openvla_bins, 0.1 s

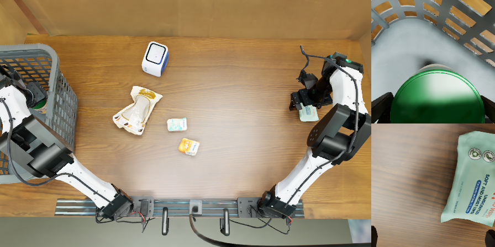R 459 -70 907, -1 36 93, 99 -16 7, 89. L -568 -92 870, -28 -3 96, 75 -63 20, 72. Camera 914, 1 -33 -94

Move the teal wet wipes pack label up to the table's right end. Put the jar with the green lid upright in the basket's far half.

105 134 124 126 123 116 236 128 128 128 128 128 128 228
